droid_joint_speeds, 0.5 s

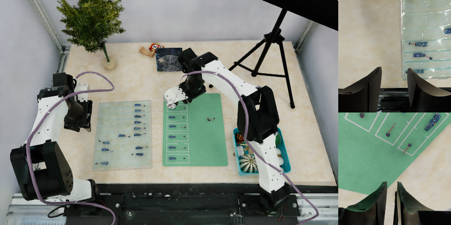R joints 33 128 114 -65 -6 -94, 414 -60 80, 7 20 -98, 80 58 18, 14. L joints 11 82 63 -56 3 10, 258 352 112, 24 -1 -97, -1 -100 1, 40. Camera -155 16 959, 49 2 -87, 0 -100 -2

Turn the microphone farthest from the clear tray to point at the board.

[0.07, 0.38, 0.59, -0.25, 0.03, -0.24, 0.84, 0.00, 0.00, 0.00, 0.00, 0.00, 0.00, 0.55]
